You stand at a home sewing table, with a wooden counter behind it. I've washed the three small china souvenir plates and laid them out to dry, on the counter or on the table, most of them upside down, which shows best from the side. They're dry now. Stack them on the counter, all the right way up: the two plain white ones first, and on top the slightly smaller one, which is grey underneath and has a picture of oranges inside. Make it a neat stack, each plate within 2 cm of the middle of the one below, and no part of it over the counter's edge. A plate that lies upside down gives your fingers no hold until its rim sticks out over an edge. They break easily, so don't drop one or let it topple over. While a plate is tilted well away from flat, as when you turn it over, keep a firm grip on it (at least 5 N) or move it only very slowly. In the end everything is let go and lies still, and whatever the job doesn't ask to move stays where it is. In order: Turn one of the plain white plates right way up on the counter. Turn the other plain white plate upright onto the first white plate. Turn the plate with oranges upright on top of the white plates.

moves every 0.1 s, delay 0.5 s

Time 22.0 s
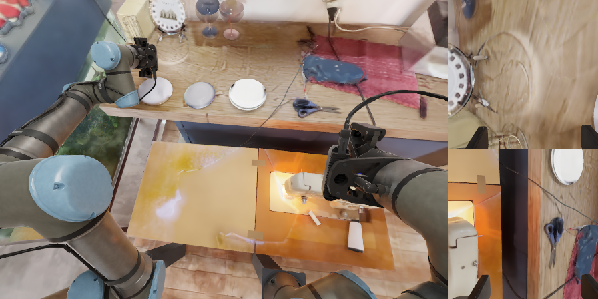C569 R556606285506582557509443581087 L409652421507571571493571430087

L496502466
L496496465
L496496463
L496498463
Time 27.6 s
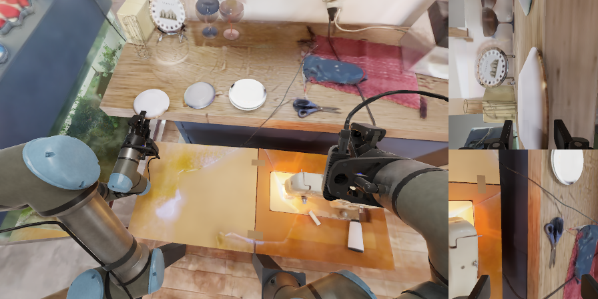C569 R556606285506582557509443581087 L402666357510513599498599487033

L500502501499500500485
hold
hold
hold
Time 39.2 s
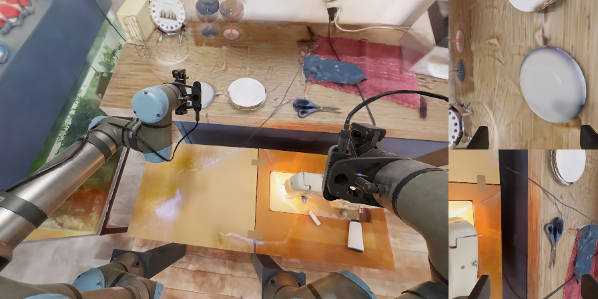C569 R556606285506582557509443581087 L453641365508571570493571430086

L505505528
L507508540
L510511556
L511513563
L512514568
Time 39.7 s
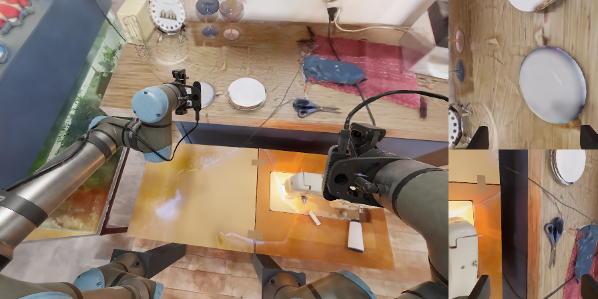C569 R556606285506582557509443581087 L453642367508571570493571430086

L512514568
L512516564
L511516560
L508519546
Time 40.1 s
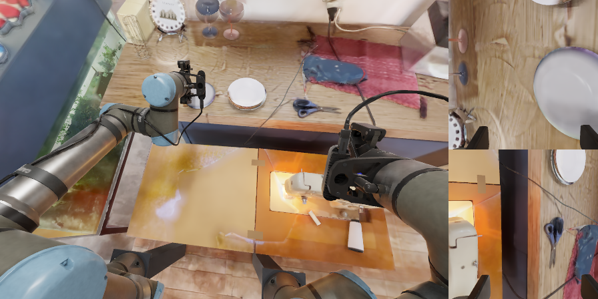C569 R556606285506582557509443581087 L456645384508571570493571430086

L506519536
L503522519
L502522511
L499517494
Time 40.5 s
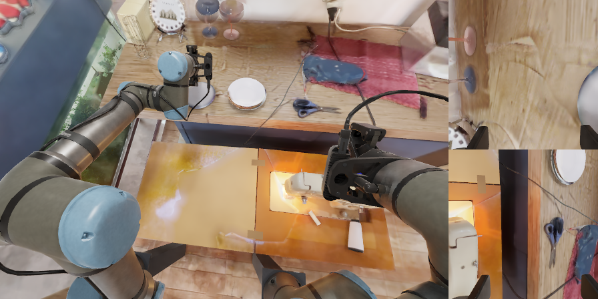C569 R556606285506582557509443581087 L461651407508571570493571430086

L498512483
L497505471
L498497467
L497496464
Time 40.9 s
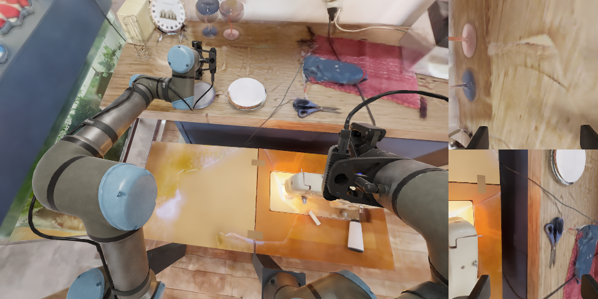C569 R556606285506582557509443581087 L462658417508571570493571430086

L497496464
L497497466
L498497466
L498497474
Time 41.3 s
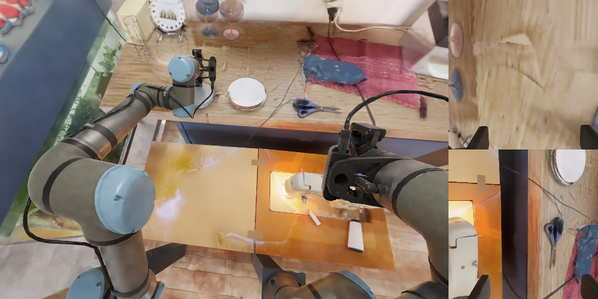C569 R556606285506582557509443581087 L461662409508571570493570429086

L499498481
L499490491
L500484493
L499472488502500501500
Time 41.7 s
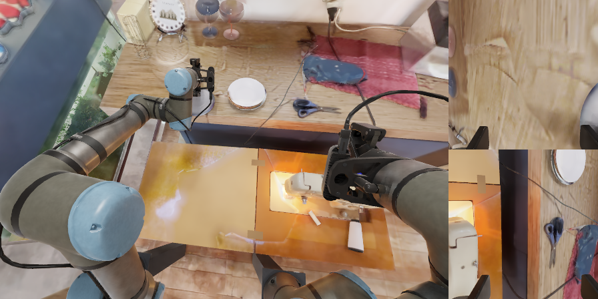C569 R556606285506582557509443581087 L460661396508571570493571429086

L499465481503500500500
L497473462507500500500
L496486449510500499500
L494500436513500499494
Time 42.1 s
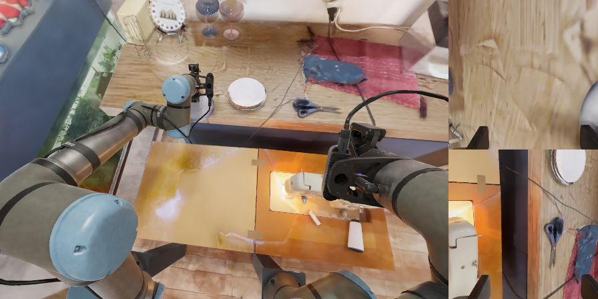C569 R556606285506582557509443581087 L459659391508571570493570429086

L494502434514500498494
L493504432515500498491
L494504433515500498500
L494510440517500499492
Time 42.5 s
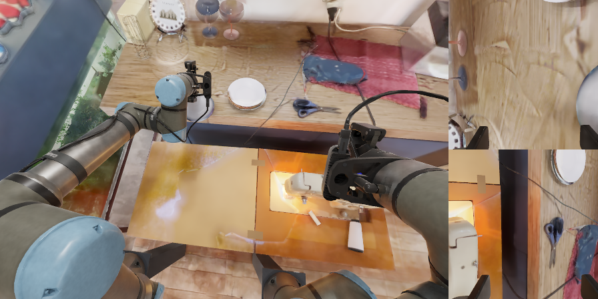C569 R556606285506582557509443581087 L458651380507566575493575435086

L495516448519500498494
L497528464523500498487
L498535474524500498492
L499532487520500499490
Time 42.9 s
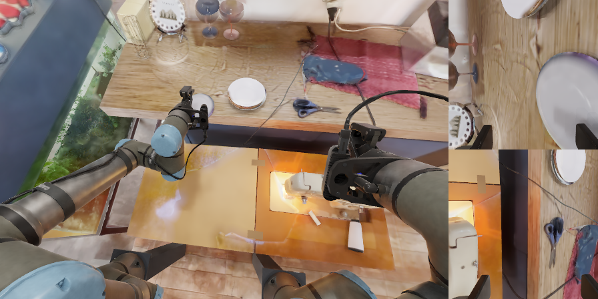C569 R556606285506582557509443581087 L456653356509551586495586449077

L499523491514500499500
L500510498506500499500
L501505499
hold
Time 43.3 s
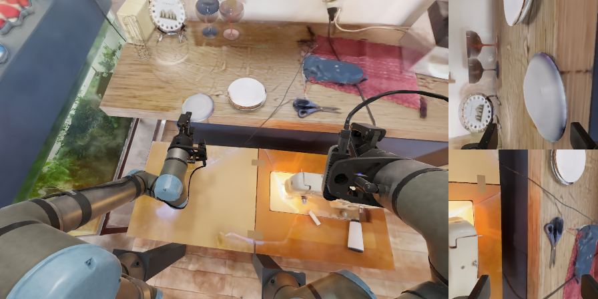C569 R556606285506582557509443581087 L454661341510526596498597475063

L501498500
L500498500
L500498500
hold
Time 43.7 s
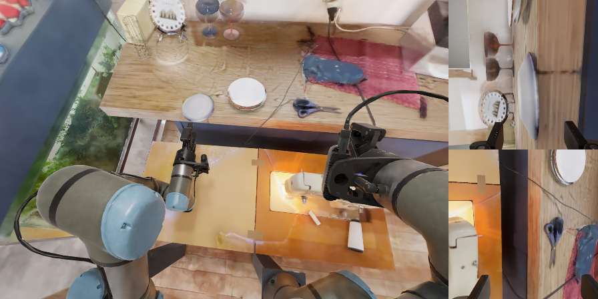C569 R556606285506582557509443581087 L454667339510514598499599486061

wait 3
L501500504
L501501508
L502502517500500500490
L503505522500500500490
L504506527500500500483
L504507527500500500492
L503506522499500501482
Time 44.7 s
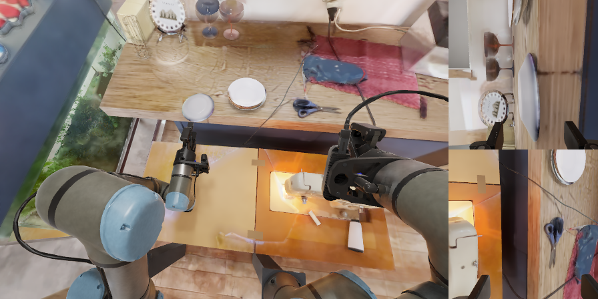C569 R556606285506582557509443581087 L454666340510514599499599486061

L502505517499500501490
L501504509499500501460
L500503505500500500467
L500503500500500500466
